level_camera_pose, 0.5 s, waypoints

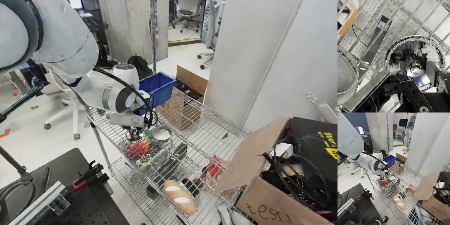R -146 620 541, 0 100 0, -100 0 8, 36. Camera 636, 2 67 74, 100 -3 0
R463655385500600500400500508036

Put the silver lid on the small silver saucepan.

R463655385500600500400500508000
